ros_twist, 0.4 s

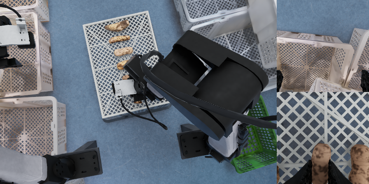R 222 -5 172, 7 40 -92, 100 3 8, 20. L 379 324 344, -2 -1 -100, -100 -5 2, 93. Camera 143 -17 862, 9 -2 -100, -17 -98 1

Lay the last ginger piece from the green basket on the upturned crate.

right_twist: {linear: {x: -0.003, y: -0.007, z: -0.005}, angular: {x: -0.03, y: -0.03, z: 0.13}}
right_gripper: {position: 0.000}
left_twist: {linear: {x: 0.000, y: 0.000, z: 0.000}, angular: {x: 0.00, y: 0.00, z: 0.00}}
left_gripper: {position: 0.094}
